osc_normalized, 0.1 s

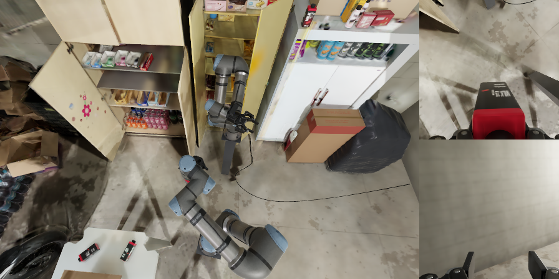R -124 -175 718, -94 33 -2, 33 94 -11, 61. L 193 149 553, 8 -9 -99, -84 52 -11, 43. Camera -11 518 1725, 11 -48 -87, -98 -22 0

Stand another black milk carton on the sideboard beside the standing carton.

[0.144, 0.100, -0.051, -0.043, -0.035, -0.122, -0.39, -0.126, -0.089, 0.085, -0.044, -0.014, -0.090, 0.92]
